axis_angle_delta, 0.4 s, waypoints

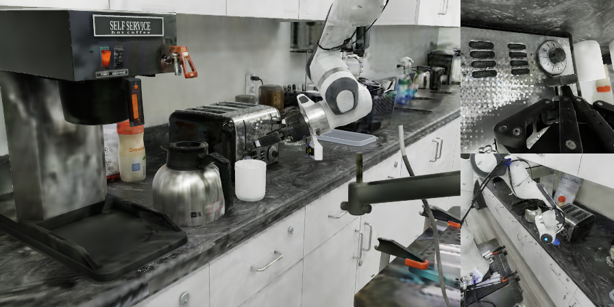R 636 48 101, 67 64 -38, -63 76 17, 0. Camera -142 989 405, 65 -71 -26, -74 -67 0

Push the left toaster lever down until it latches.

position: -0.7 -2.1 4.7; rotation: -0.93 0.37 0.03 2.1; gripper: 0.0
